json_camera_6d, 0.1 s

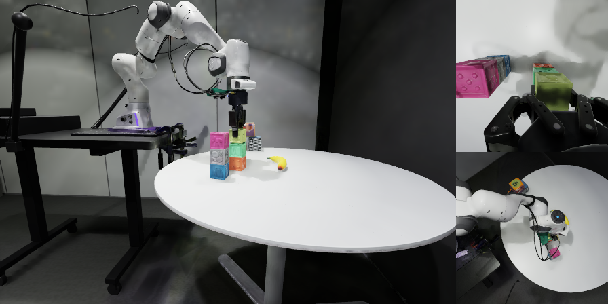R 39 -71 856, 0 98 21, 37 -20 91, 54. Camera 245, 0 -98 -20
{"arm": {"position": [0.039, -0.071, 0.856], "rotation": [-0.930, -0.079, 0.358, 0.367, -0.200, 0.909], "gripper": 0.054}}

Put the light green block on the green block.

{"arm": {"position": [0.039, -0.069, 0.853], "rotation": [-0.928, -0.080, 0.363, 0.372, -0.187, 0.909], "gripper": 0.014}}
